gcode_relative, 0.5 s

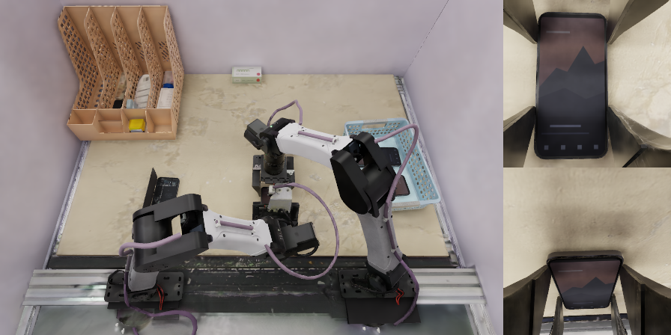R 271 -42 14, -1 -3 -100, -4 -100 3, 70. L 187 -39 19, 80 -2 -59, -3 -100 0, 70. Camera -111 33 859, 48 -1 -88, -2 -100 1

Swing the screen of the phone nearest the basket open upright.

T1 G91 G1 X0.8 Y-3.1 Z4.1 A-6.8 B-2.5 C-0.1 S65.8
T2 G91 G1 X0.4 Y-0.2 Z0.4 A-0.1 B-0.2 C0.1 S28.5
